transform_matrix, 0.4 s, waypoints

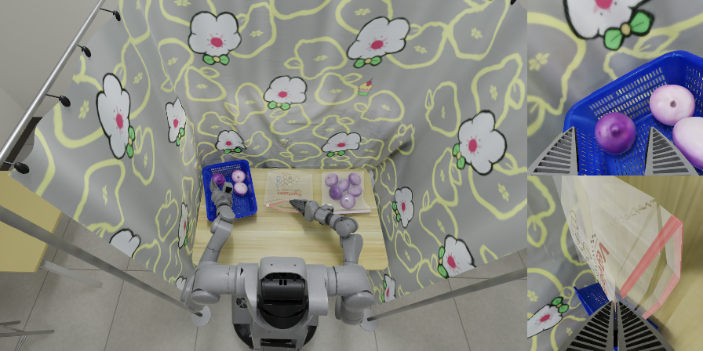R 480 -82 115, 59 66 -46, -64 5 -76, 1. L 586 303 123, 85 22 -48, -2 -90 -44, 88. Camera -179 38 1428, 53 2 -85, 1 -100 -2
right matrix: 0.483 -0.644 0.593 0.480 -0.748 0.049 0.662 -0.082 -0.455 -0.763 -0.458 0.115; gripper: 0.001
left matrix: 0.528 -0.018 0.849 0.586 -0.381 -0.899 0.218 0.303 0.759 -0.438 -0.482 0.123; gripper: 0.088

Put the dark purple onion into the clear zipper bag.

right matrix: 0.485 -0.641 0.594 0.481 -0.747 0.050 0.663 -0.081 -0.455 -0.766 -0.455 0.117; gripper: 0.000
left matrix: 0.604 -0.064 0.795 0.646 -0.359 -0.912 0.199 0.328 0.712 -0.405 -0.573 0.058; gripper: 0.089
